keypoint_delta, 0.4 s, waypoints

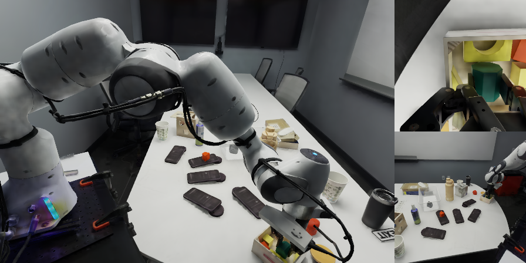R 295 608 444, -1 100 0, -62 0 78, 35. Camera 653, 1 43 90, 100 -3 0

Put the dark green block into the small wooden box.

R503501501479500528523501472
